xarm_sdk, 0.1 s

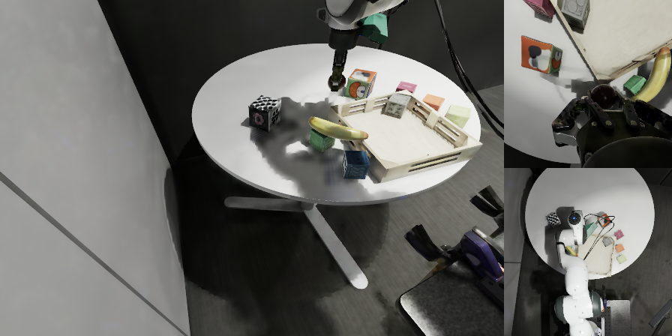R 715 28 128, 2 -3 -100, -73 68 -3, 54. Camera 148 540 530, 65 -25 -72, -42 -90 -7
arm.set_servo_cartesian([715.5, 27.6, 128.1, -178.2, -0.5, -132.9])
arm.set_gripper_position(528)

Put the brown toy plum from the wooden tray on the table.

arm.set_servo_cartesian([747.5, 42.3, 114.7, -180.0, -0.1, -139.3])
arm.set_gripper_position(133)
